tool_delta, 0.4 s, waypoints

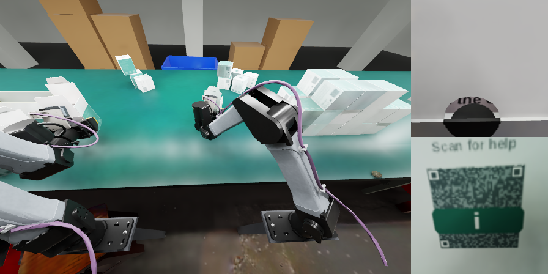R 43 383 540, 31 11 94, 95 3 -31, 93. L -529 339 362, -33 13 93, 94 2 33, 81. Camera 466, 2 76 65, 100 -2 0

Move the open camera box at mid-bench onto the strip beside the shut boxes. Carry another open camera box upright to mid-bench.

R485509502495496495494 L501500500501500499495
